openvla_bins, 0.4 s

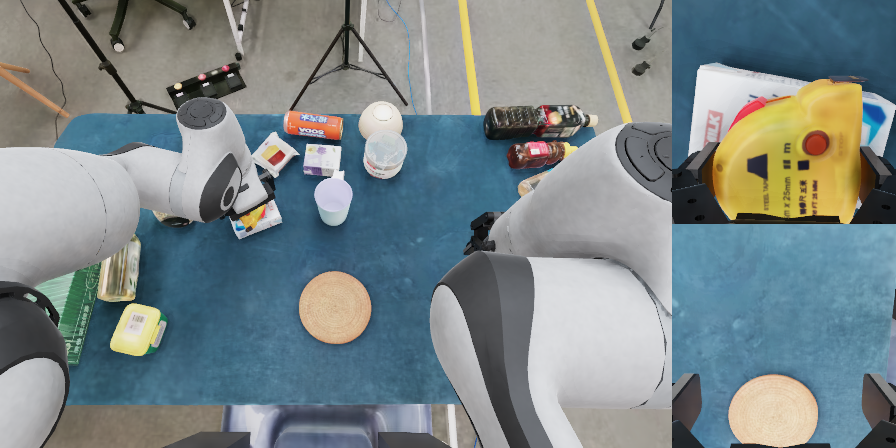R 195 82 523, -1 36 93, 0 93 -36, 85. L -194 -38 844, 0 38 93, -84 50 -21, 67. Camera 825, 0 -38 -93

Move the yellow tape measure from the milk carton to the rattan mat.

119 109 130 130 117 156 101 131 117 100 128 126 125 81
